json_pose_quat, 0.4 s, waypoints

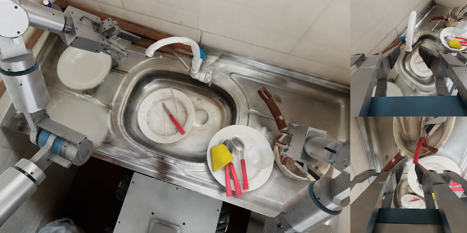R 535 -259 156, 29 -3 -96, -96 -2 -29, 31. L 640 234 271, 37 -52 -77, -81 -59 1, 48. Camera 307 18 912, 25 8 -96, 30 -96 0
{"right": {"position": [0.535, -0.259, 0.156], "rotation": [0.090, -0.705, 0.694, -0.114], "gripper": 0.031}, "left": {"position": [0.640, 0.234, 0.271], "rotation": [0.157, 0.839, -0.425, 0.302], "gripper": 0.048}}

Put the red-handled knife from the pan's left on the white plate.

{"right": {"position": [0.518, -0.268, 0.157], "rotation": [0.079, -0.639, 0.760, -0.081], "gripper": 0.032}, "left": {"position": [0.638, 0.232, 0.267], "rotation": [0.158, 0.839, -0.425, 0.300], "gripper": 0.050}}
